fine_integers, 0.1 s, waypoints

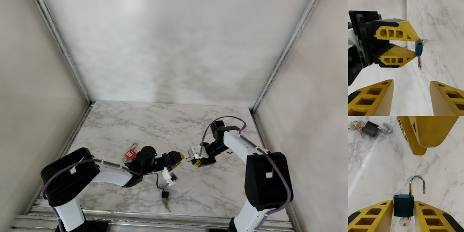R 290 -148 103, -9 60 -80, 92 35 16, 24. L 282 -79 126, 40 -88 -27, 1 30 -95, 40. Camera -86 -49 825, 67 2 -74, 5 -100 2
28951,-14837,10279,-14322,-22056,-6593,2405,28222,-7935,12553,-3255,22455,-16451,4048

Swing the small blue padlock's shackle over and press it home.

29006,-14878,10218,-14333,-22076,-6587,0,28151,-8439,11873,-3040,22489,-16519,4032
